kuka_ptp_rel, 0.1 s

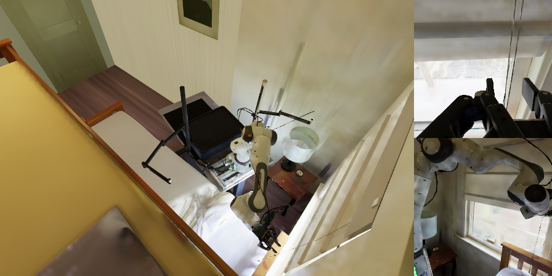R joints -9 16 -32 -107 92 126 69, 670 -337 424, 88 24 -40, 27 -96 0, 39. Camera 712 -818 1741, -53 34 -78, 54 84 0

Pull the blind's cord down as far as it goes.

PTP_REL {A1 -0.05, A2 0.57, A3 0.23, A4 0.46, A5 0.63, A6 0.01, A7 -0.30}
GRIP(39.1)
